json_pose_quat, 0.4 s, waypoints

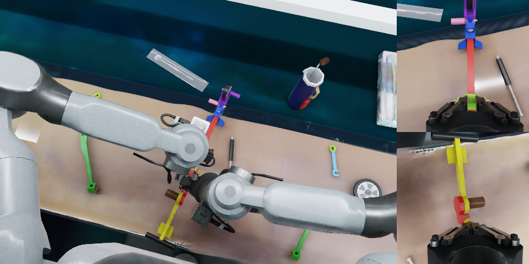R 260 44 75, 10 38 -92, 23 89 39, 3. L 370 25 84, 26 -5 -97, -17 -98 0, 16. Camera 136 -28 1060, 28 7 -96, 24 -97 0
{"right": {"position": [0.260, 0.044, 0.075], "rotation": [0.027, 0.125, 0.972, 0.197], "gripper": 0.003}, "left": {"position": [0.370, 0.025, 0.084], "rotation": [0.013, 0.987, -0.086, 0.132], "gripper": 0.016}}

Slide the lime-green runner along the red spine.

{"right": {"position": [0.259, 0.041, 0.071], "rotation": [0.024, 0.127, 0.973, 0.191], "gripper": 0.004}, "left": {"position": [0.358, 0.027, 0.083], "rotation": [0.011, 0.988, -0.088, 0.128], "gripper": 0.005}}
